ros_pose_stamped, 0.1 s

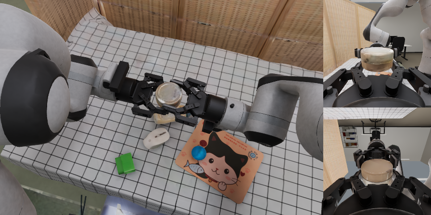R 451 102 260, -4 99 16, -100 -4 0, 73. L 451 104 229, 3 -100 1, -100 -3 -1, 69. Camera 111 17 860, 44 14 -89, 30 -95 0
right_pose: {position: {x: 0.4510, y: 0.1016, z: 0.2602}, orientation: {x: -0.467, y: 0.450, z: 0.547, w: 0.529}}
right_gripper: {position: 0.0726}
left_pose: {position: {x: 0.4510, y: 0.1036, z: 0.2291}, orientation: {x: 0.504, y: -0.490, z: 0.513, w: 0.493}}
left_gripper: {position: 0.0694}

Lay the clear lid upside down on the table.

right_pose: {position: {x: 0.4538, y: 0.0900, z: 0.2817}, orientation: {x: -0.463, y: 0.454, z: 0.559, w: 0.517}}
right_gripper: {position: 0.0326}
left_pose: {position: {x: 0.4527, y: 0.1133, z: 0.1936}, orientation: {x: 0.511, y: -0.495, z: 0.506, w: 0.487}}
left_gripper: {position: 0.0296}
